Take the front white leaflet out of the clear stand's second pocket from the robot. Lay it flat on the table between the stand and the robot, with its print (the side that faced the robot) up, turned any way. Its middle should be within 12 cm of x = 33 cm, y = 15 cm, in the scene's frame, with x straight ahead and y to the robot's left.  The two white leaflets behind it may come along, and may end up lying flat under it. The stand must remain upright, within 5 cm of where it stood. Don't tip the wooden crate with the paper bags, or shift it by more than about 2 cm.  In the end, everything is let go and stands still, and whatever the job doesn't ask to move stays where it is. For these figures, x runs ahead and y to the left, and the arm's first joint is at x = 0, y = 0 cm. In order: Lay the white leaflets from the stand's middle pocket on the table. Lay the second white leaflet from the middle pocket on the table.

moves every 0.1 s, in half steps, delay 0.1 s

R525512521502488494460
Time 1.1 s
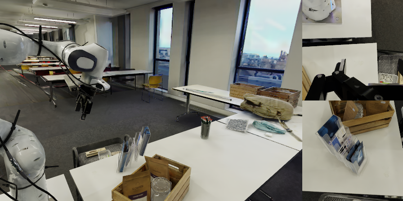C514 R415576458466594499445481582087e357512372

R550522542504474490460
R581538568505456484460
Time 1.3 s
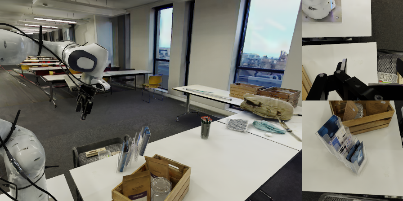C514 R417577460468595500442481579074e358511373

R604550587503444480460
R619558598503438478460
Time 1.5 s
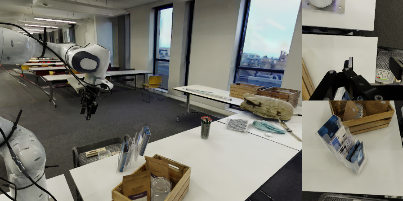C514 R424580466474597498432483571055e363508377

R625562604503434476467
R627564606503432476476
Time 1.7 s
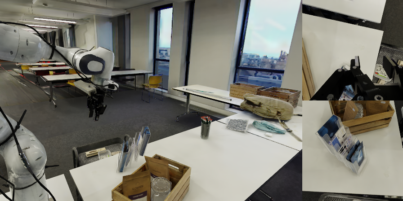C514 R433585473481598497421487559035e370505383

R627564604503432476486
R625566602503432476500
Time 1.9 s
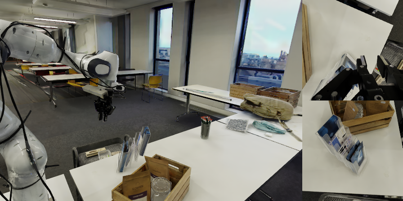C514 R442590480489599495411492545021e377503390

R625568600503432476500
R623572594505434476500
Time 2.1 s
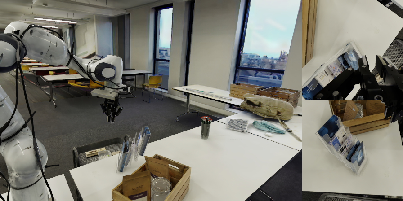C514 R451595488496600496405497530021e383502397

R622574590505436478500
R612576577503440480500
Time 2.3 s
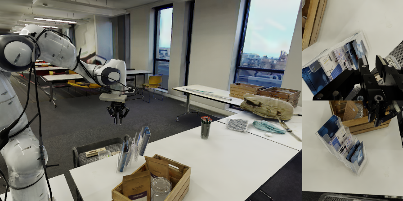C514 R460600495503600498401503514021e389502403

R605574565503446482500
R592570548503456484500
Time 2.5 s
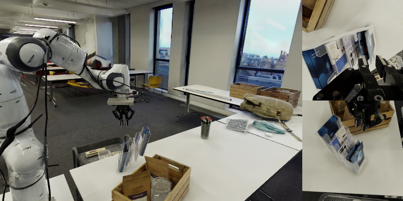C514 R468606500508600500400508500021e395503409

R580564532503464486500
R555542515502476490500
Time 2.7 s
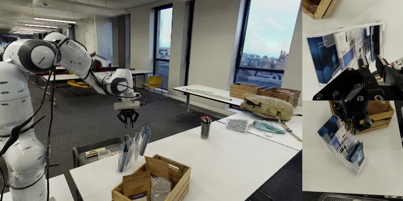C514 R474611504512599502401512491021e399504413

R532522506500484494500
R518504501498490496500
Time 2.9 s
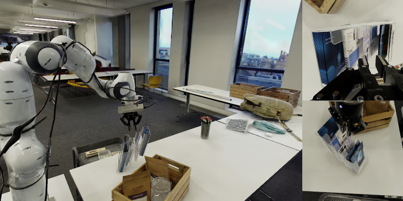C514 R476615505513599502402513487021e401505415

R512494497500494496500
R510494496
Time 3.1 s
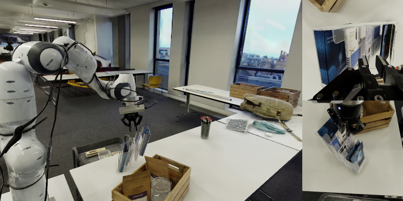C514 R477614505513599503402513486021e402505415

R508496494
R506498494
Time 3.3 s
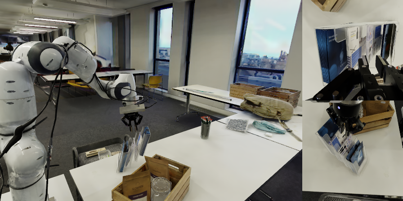C514 R477614505514599503402514485021e402505415

R504498494
R502498494
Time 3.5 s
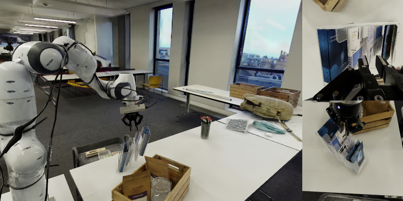C514 R478614505514599503402514485021e402505415

R500500496
R498500496
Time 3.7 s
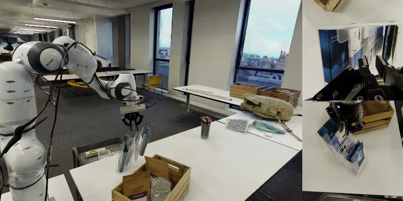C514 R478614505514599503402514485021e402505415

R498500496
R496500496
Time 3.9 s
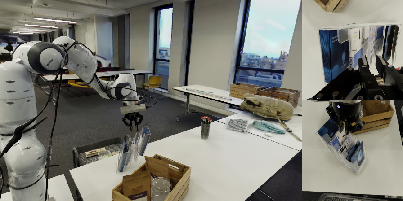C514 R478614505514599503402514485021e402505415

R496500496
R496500496
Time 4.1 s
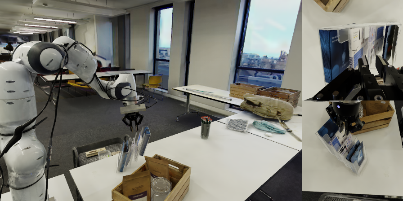C514 R478614505514599503402514485021e402505415

R498500496
hold
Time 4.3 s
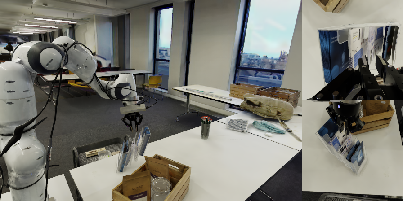C514 R478614505514599503402514485021e402505415

hold
hold
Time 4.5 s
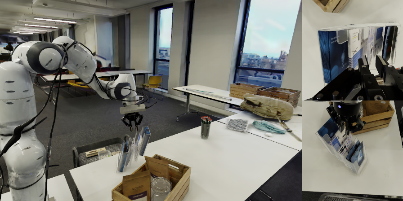C514 R478614504514599503402515485021e401505415

hold
hold
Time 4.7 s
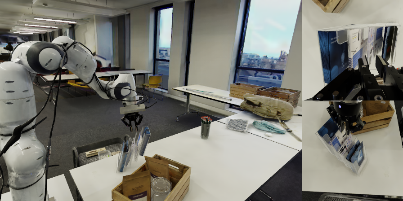C514 R478614504514599503402515485021e401505415

hold
hold
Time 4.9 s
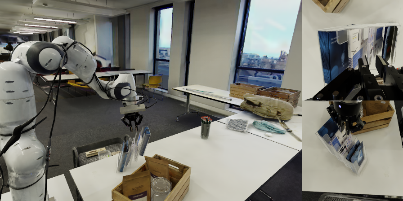C514 R478614504514599503402515485021e401505415

hold
hold
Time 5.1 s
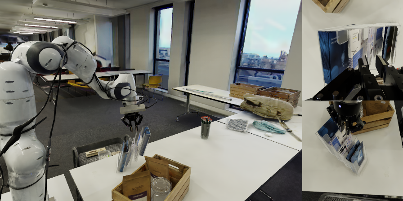C514 R478614504514599503402515485021e401505415

hold
hold
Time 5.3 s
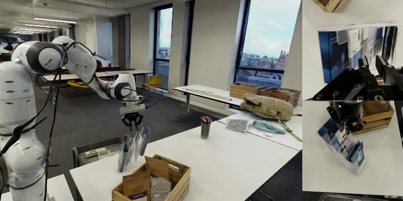C514 R478614504514599503402515485021e401505415

hold
hold
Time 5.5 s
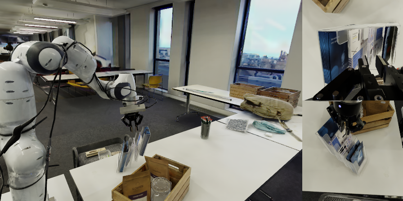C514 R478614504514599503402515485021e401505415

hold
hold
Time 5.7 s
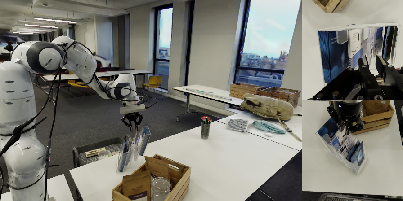C514 R478614504514599503402515485021e401505415

hold
hold
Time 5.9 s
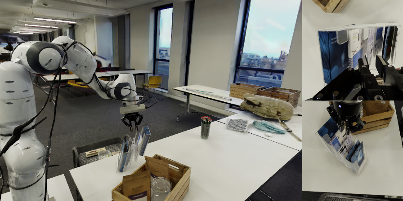C514 R478614504514599503402515485021e401505415

hold
hold
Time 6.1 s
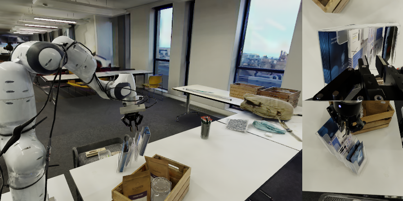C514 R478614504514599503402515485021e401505415

hold
hold
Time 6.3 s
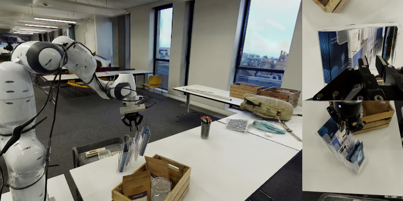C514 R478614504514599503402515485021e401505415

hold
hold
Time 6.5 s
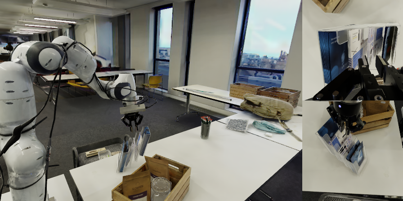C514 R478614504514599503402515485021e401505415

hold
hold
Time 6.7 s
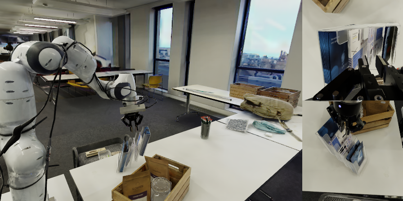C514 R478614504514599503402515485021e401505415

hold
hold
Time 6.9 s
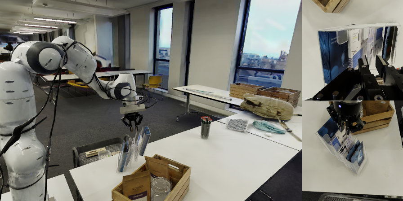C514 R478614504514599503402515485021e401505415

hold
hold
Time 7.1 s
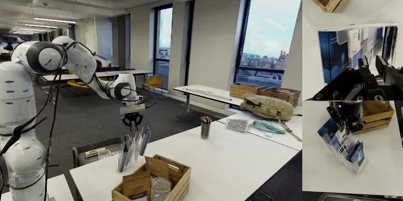C514 R478614504514599503402515485021e401505415

hold
hold
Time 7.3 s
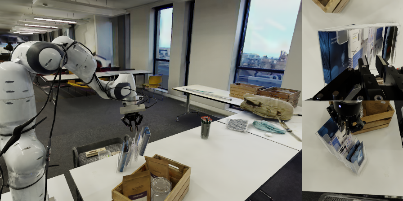C514 R478614504514599503402515485021e401505415

hold
hold
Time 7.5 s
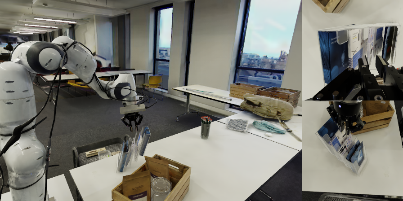C514 R478614504514599503402515485021e402505415

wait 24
R502520504
R504540508
R504558508
R502570504
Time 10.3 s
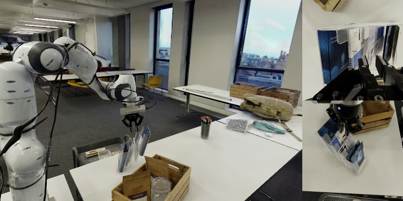C514 R478617505514599503402514484021e403506417

R502570500
R500566496
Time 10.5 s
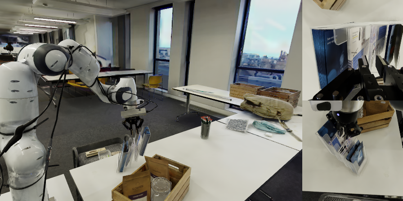C514 R478623506513599503402514484021e405507419

R500558492
R500552492
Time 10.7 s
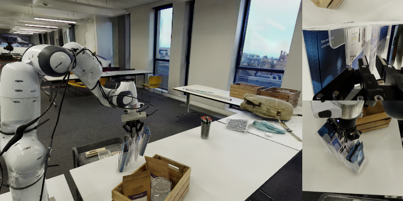C514 R479628507513599503402513484021e407508421

R498542490
R498534490
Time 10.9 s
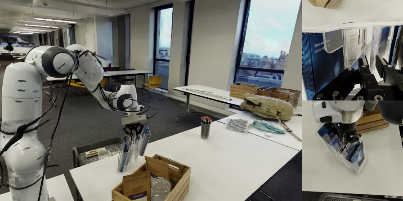C514 R479631507513599503402513484021e409508422

R494526490498502500500
R491520488498502502500
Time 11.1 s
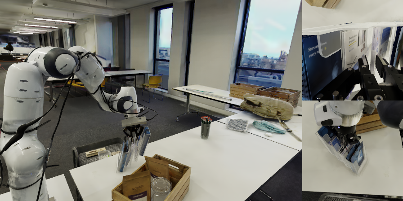C514 R479634507513599503402513484021e410509423

R485514489496502508500
R479510489497502516500
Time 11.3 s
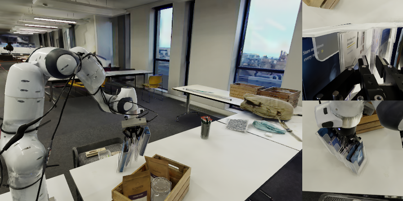C514 R478635506512599503402512484021e410509424

R473506489495502524500
R474502491493500528500
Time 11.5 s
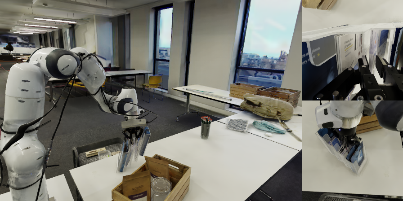C514 R477636505508600502401508486021e411510424

R478498495493498528493
R480496499495498528493
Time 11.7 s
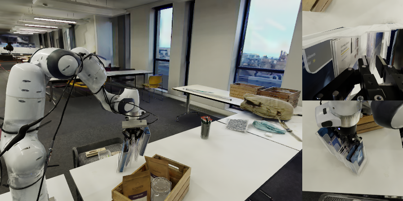C514 R476636505502600501401502486021e412510424

R482498501495498526491
R484498501495496524500
